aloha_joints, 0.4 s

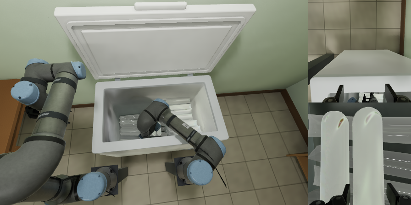R joints -50 -194 -78 -8 79 -137, 462 -110 100, -1 -26 -97, 4 97 -26, 57. L joints 93 -79 95 74 90 92, 351 409 910, 0 0 -100, 100 0 0, 64. Camera 78 1 1688, 38 -9 -92, -11 -99 5
[1.617, -1.381, 1.665, 1.288, 1.574, 1.611, 0.73, -0.869, -3.387, -1.360, -0.139, 1.377, -2.385, 0.65]

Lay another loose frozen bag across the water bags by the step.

[1.617, -1.381, 1.665, 1.288, 1.574, 1.611, 0.73, -0.863, -3.345, -1.407, -0.137, 1.378, -2.376, 0.64]
